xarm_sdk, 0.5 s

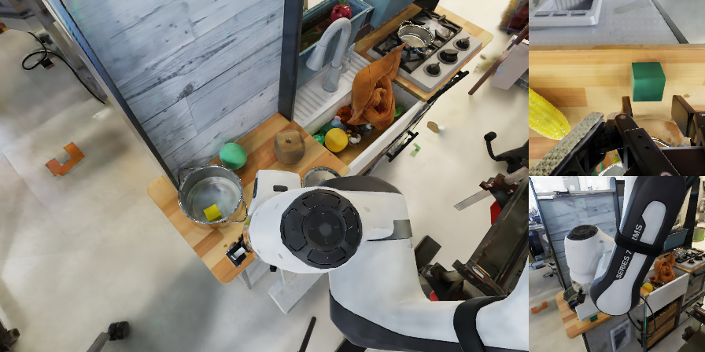R 636 336 49, 33 0 -94, -1 100 0, 44. Camera 508 423 616, 33 -30 -90, -67 -74 0
arm.set_servo_cartesian([635.9, 336.2, 49.2, -180.0, 19.2, -179.3])
arm.set_gripper_position(414)

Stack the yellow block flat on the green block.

arm.set_servo_cartesian([711.1, 352.3, 104.2, -182.9, 18.5, -182.1])
